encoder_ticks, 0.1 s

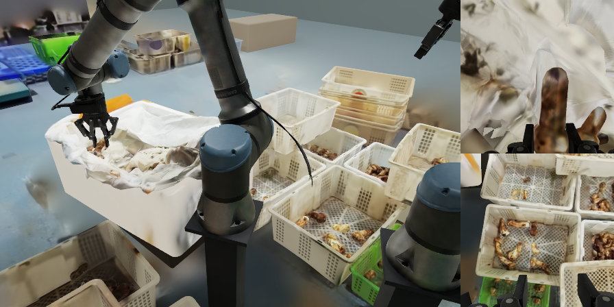R joints -81 -85 -98 -78 107 -59, 499 -206 752, 13 33 -93, 93 -36 0, 50. L joints -6 -110 -111 -53 95 -122, 157 738 452, -12 -7 -99, -44 90 0, 34. Camera -580 16 979, 81 28 -52, 33 -94 0
1122,1078,938,1158,3271,1372,50,1985,794,787,1441,3131,660,34

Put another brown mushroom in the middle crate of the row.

1122,1078,938,1158,3271,1372,49,1981,810,802,1413,3130,657,33
